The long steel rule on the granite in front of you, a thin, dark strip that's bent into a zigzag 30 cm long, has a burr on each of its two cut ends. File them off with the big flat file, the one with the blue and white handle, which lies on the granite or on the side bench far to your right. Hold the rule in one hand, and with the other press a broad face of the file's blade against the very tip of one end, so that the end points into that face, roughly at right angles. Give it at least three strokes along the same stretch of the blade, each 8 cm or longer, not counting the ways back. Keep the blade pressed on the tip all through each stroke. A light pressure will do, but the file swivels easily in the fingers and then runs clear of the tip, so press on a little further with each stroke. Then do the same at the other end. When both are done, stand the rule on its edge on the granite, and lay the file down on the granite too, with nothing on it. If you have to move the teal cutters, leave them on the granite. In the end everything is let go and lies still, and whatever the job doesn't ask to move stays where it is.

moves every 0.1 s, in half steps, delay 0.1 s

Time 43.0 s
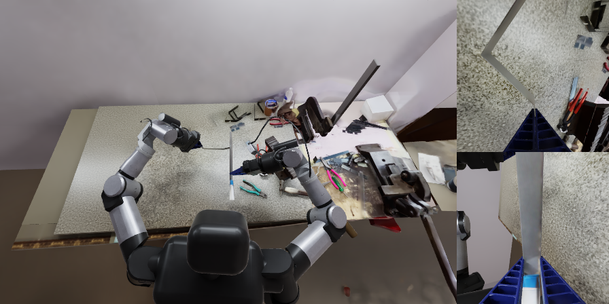C561 R506721338413549503549584522022e596700285 L469733384544585529567448552002e406686311

R497508465
R497506479
R498504481
R498504481
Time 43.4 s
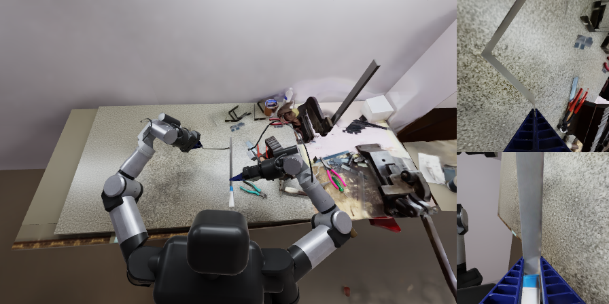C561 R505723332413549503549584522022e599700280 L469733384544585529567448552002e406686311

R497504483
R498504486
R499504484
R498504486
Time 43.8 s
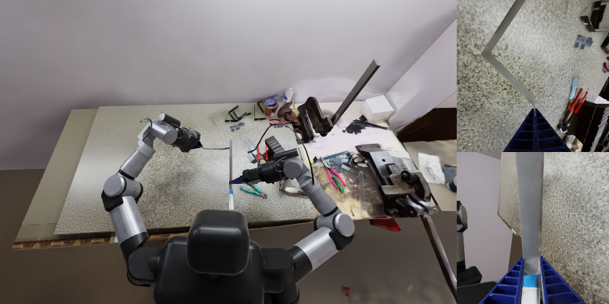C561 R505723329413549503549584522022e601701278 L469733384544585529567448552002e406686311

R498502486e503510495
R498502490e499510497
R498500495
hold
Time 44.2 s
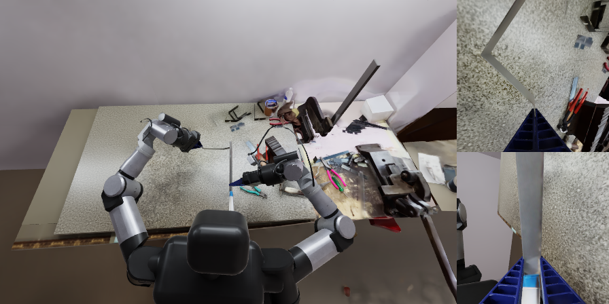C561 R505724327413549503549584522022e601702277 L469733384544585529567448552002e406686311

hold
R496500516
R493498532
R495492551
R497488559
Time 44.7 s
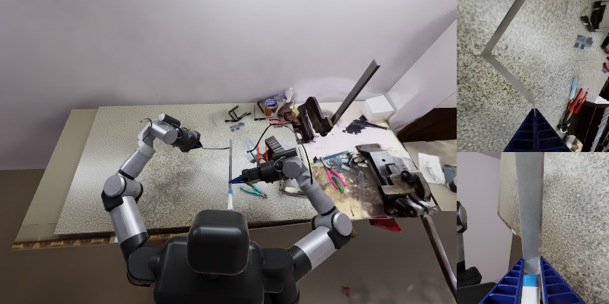C561 R504723331413549503549584522022e599702281 L469733384544585529567448552003e406686311

R499484564
R499484564
R499484564
R499486564
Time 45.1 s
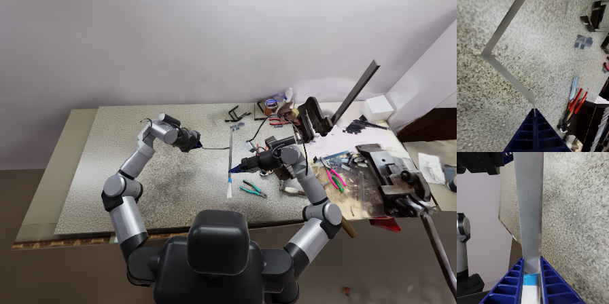C561 R504720344413549502549584523022e591701290 L469733384544585529567448552003e406686311

R499488555
R500490545
R498500504
R496510469
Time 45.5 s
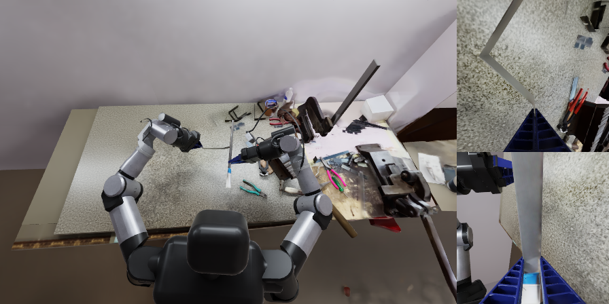C561 R504718353413549503549585522022e586699295 L469733384544585529567448552003e406686311

R492520440
R489522432
R493516447e524524470
R491516446e522524471
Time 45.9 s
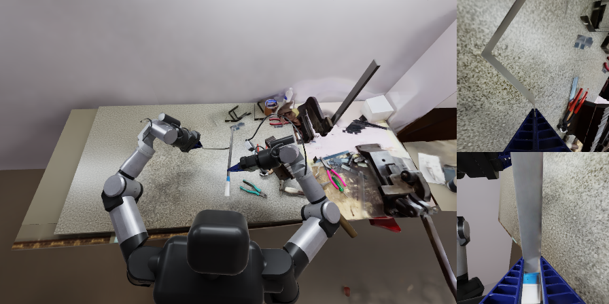C561 R503722343413550503549584522022e592702289 L469733384544585529567448552003e406686311

R488518438
R493518447
R495514457
R493514456
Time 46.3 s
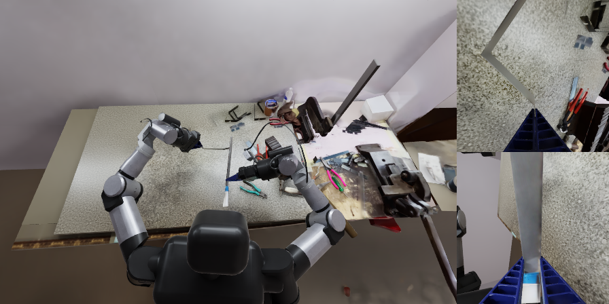C561 R501725333413549503549585522022e596705283 L469733384544585529567448552002e406686311

R494508486
R496498522
R500488549
R504484560
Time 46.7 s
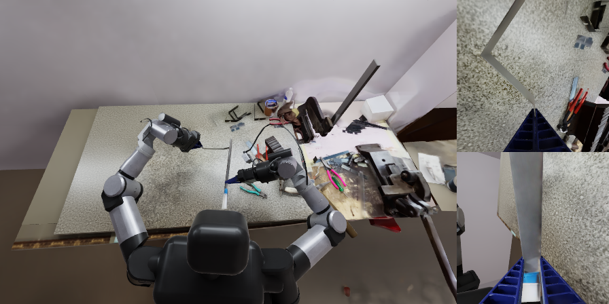C561 R500725332413549502549584522022e596705283 L469733384544585529567448552003e406686311

R505482565
R506482564
R506482564
R505484561
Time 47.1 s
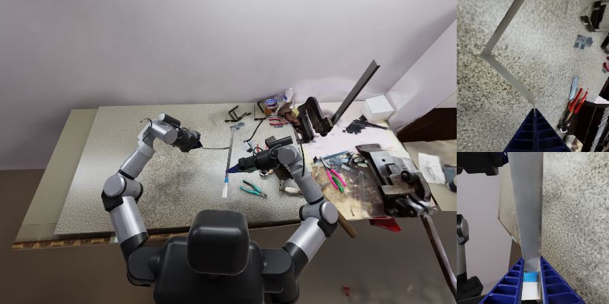C561 R501722344413549502549584523022e589703291 L469733384544585529567448552002e406686311

R503490539
R501492530
R502492532
R502494523
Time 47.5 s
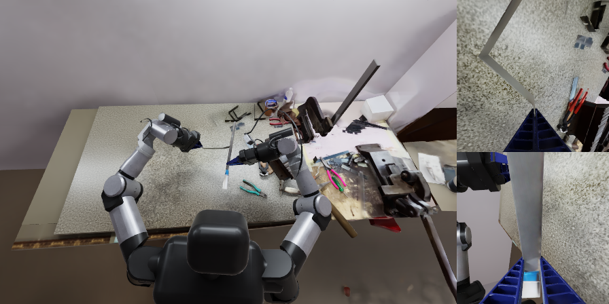C561 R502719353413549502549584522022e584700296 L469733384544585529567448552003e406686311

R511492505
R518492496
R521490495
R516492495
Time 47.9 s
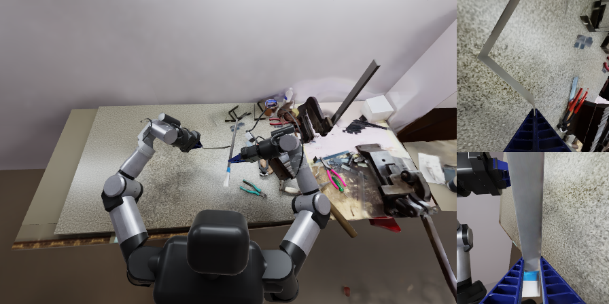C561 R505717354413549503549584522022e583699297 L469733384544585529567448552003e406686311

R513494496
R512494495
R512494495
R512494495
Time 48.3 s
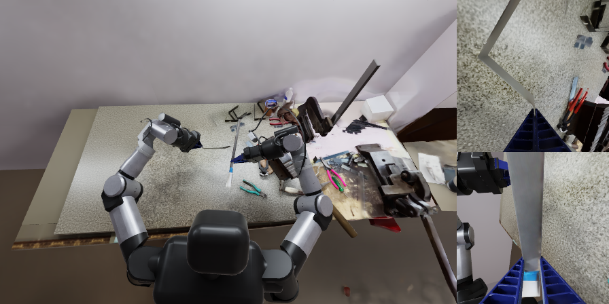C561 R507717353413549503549584522022e584698296 L469733384544585529567448552003e406686311

R509494496
R504496497
hold
hold
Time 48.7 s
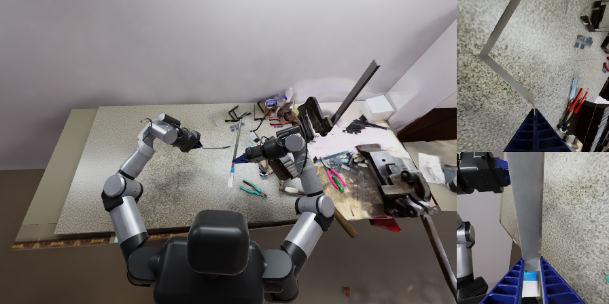C561 R509716352413549503549584522022e585698295 L469733384544585529567448552003e406686311

hold
R496512494492506489490 L486508493496498507498
R492526489484514479490 L469516487493498514498
R487534485482516473490 L462518483491498518498
R487534485482516473490 L461518485491498518498
R487532485484516474490 L461518485491498518498
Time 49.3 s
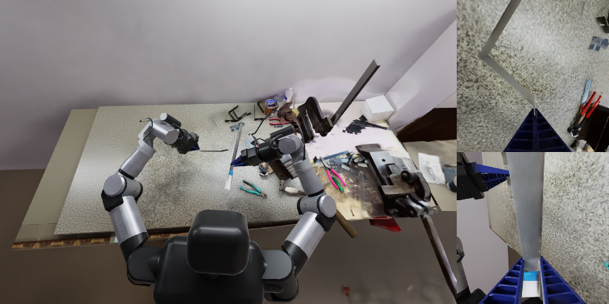C561 R507721350422562505562578506022e586695295 L464736381535590525571457555003e406684311

R489532486484516474490 L459520484491498518498
R489532486482516473490 L461518485491496518498
R489532486482516473490 L461518485491496518498
R487532485483514476490 L462518483491498518498
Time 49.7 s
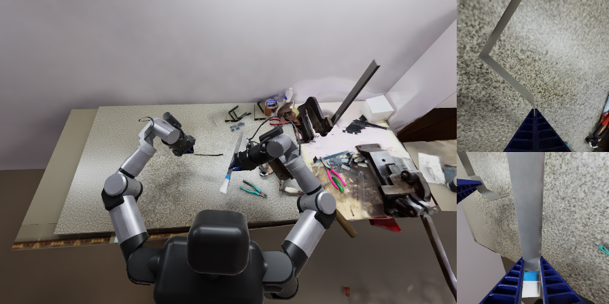C561 R505728347436576505575564487022e584691297 L456740378523595520575470558003e407683311

R487534485483514476490 L460520482491498518498
R487534485482516473490 L461520485493498519498
R487532485482516473490 L461520485491496518498
R489530486481516475490 L464520482491498518498
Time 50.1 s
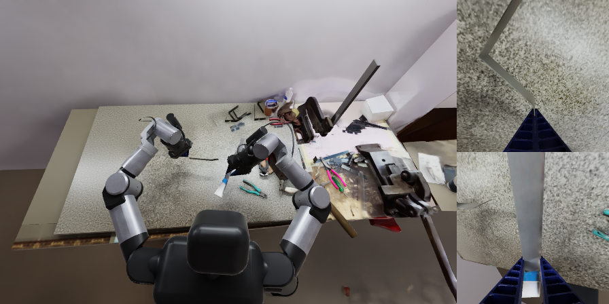C561 R503734344451587500583547470022e578688301 L448744374510598514578484561003e408682311

R493532487481516475490 L463520484492498516498
R492532489482516473490 L469524487494498513498
R492532489482518473490 L474528489494498513498
R490532488482518473490 L479536489495498511498
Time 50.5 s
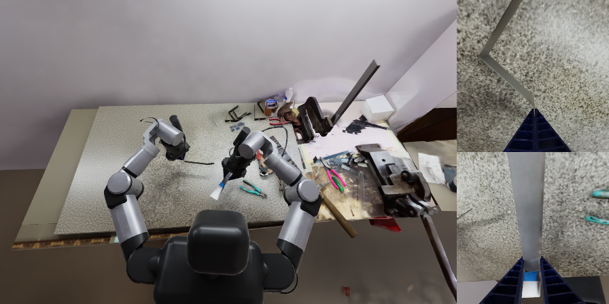C561 R500741341467594492585526454022e569686305 L442748372499600510578495562003e409683312

R492534489482518473490 L482538491496498507498
R494540490485514477490 L487540494
R496548494488512480490 L491540496
R499552497492508489490 L495536497
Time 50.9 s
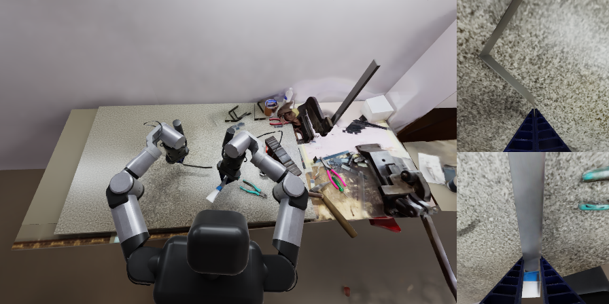C561 R498748338482597484582505443022e558686308 L439755371495600508578499562002e409686312

R501546498496504494490e492506503 L496528498e504502502
R504540500e497502501 L499520497e505498503
R504528502 L496514500
R502524501 L496510500
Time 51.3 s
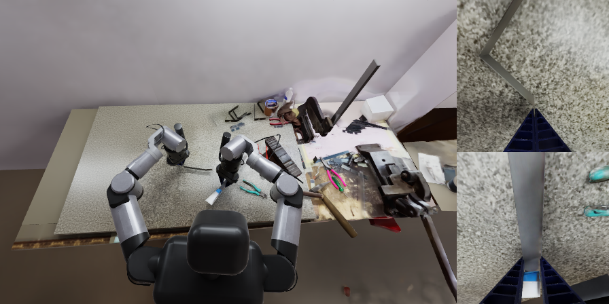C561 R498756337485597481580501440022e555688309 L439761370495600508578499562002e409687312

R502522501 L496510498
R502520501 L496508498
R502518501 L498508499
R504516502 L498508499
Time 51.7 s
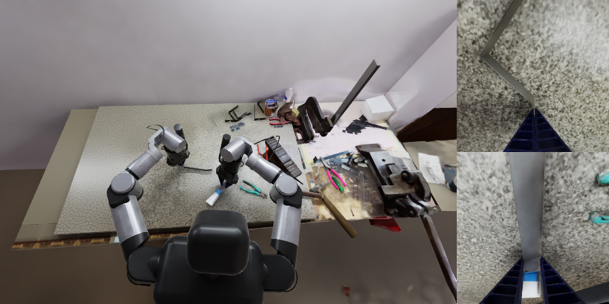C561 R498760337485597481580501440022e555690309 L439762370495600508578499562002e408687312

R504516502 L498508499
R502516501 L496508498
R502512501 L496506498
R502506501e497492501 L496504498
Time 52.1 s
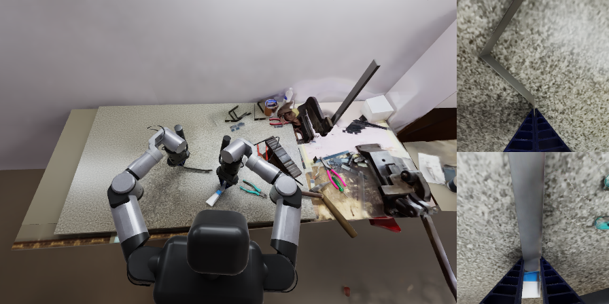C561 R498763337485597481580500440022e555691309 L439763370495600508578499562002e408688312

Re497490501
R505500503
R505500503
R504502502
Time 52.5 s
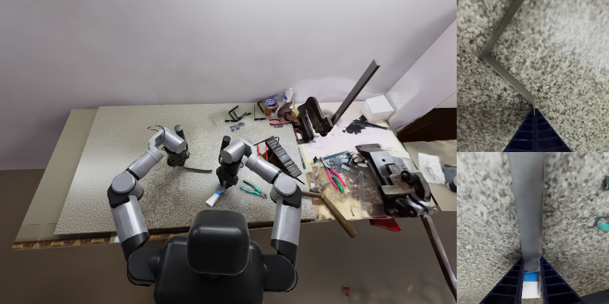C561 R498763337486597481580500440022e555690309 L439763370495600508578499562002e408688312

hold
hold
R502500501498502499524 L500500500499500502523
R502500501498502499524 L500500500499500502523
R500500500500500500519 L502498501500500500516
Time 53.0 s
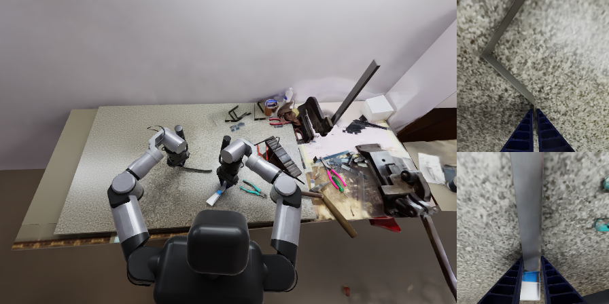C561 R498763338486597481580500440042e555690309 L439764370494600507578500563023e409688312

hold
hold
hold
hold
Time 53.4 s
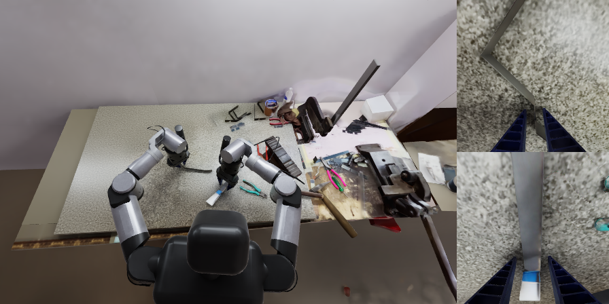C561 R498763338486597481580500440045e555689309 L439763370494600507578500563024e408688312

R500474500 L500474500
R500448500 L501446498
R502428496507500504500 L500428496507500499500
R503426490511500505500 L498428490512500499500
R505422480516498508500 L500424478518502500500
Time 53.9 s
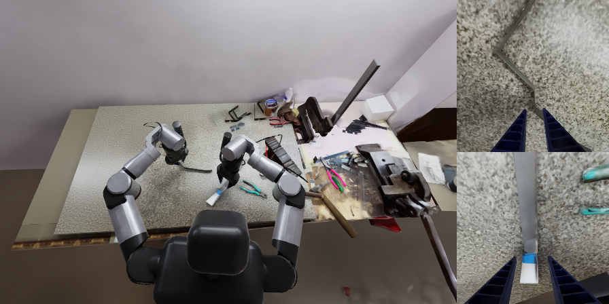C561 R499753337485597483579502439045e558684308 L438753369494599510577498563024e406683310

R507420472521498511500 L503420472522502500500
R504452482515498505500 L503454481513504500500
R500486491 L503488495
hold
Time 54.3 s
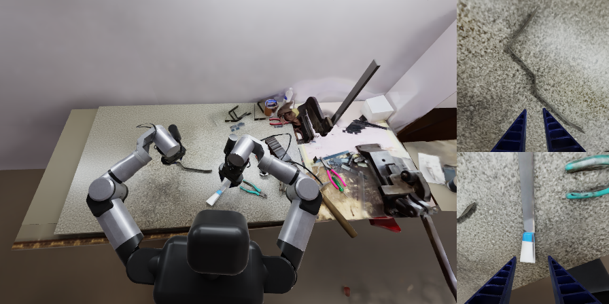C561 R500741334480598494579512440045e568678305 L439740366495598521578491562024e398677305

hold
hold
hold
hold
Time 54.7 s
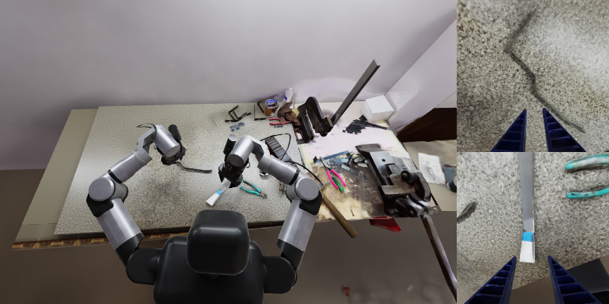C561 R500741333480598494580512441045e568678305 L439741366495598521578491562024e398677305

hold
hold
hold
hold
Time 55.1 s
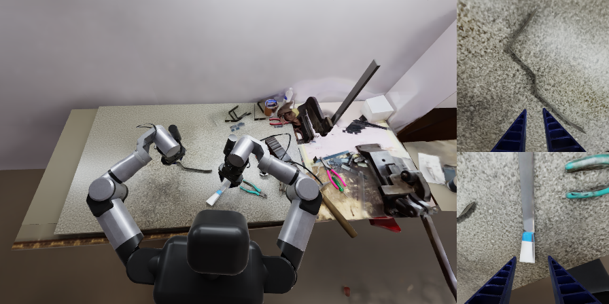C561 R500741333480598494580512441045e568678305 L438741366495598521578491562024e398677305

hold
hold
hold
hold
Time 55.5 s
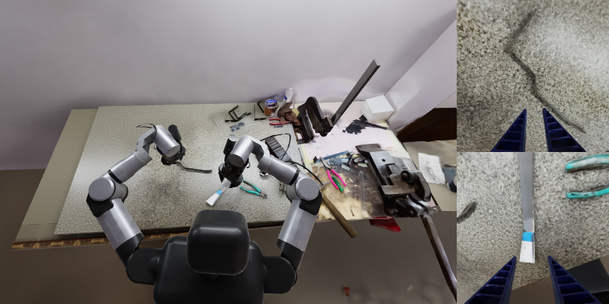C561 R500741333480598494580512441045e568678305 L438741366495598521578491562024e398677305

done
